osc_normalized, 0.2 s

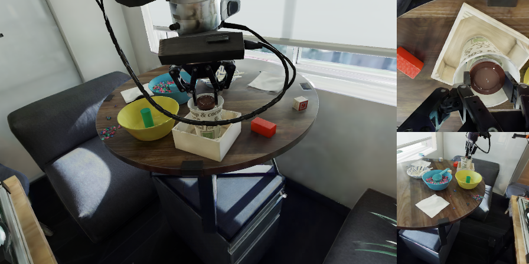R 553 -227 128, 11 10 -99, -67 74 0, 45. Camera 233 -571 383, 51 62 -59, 71 -69 -11

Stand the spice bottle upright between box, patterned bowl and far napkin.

[-0.002, 0.005, 0.109, 0.004, 0.001, 0.000, 0.89]
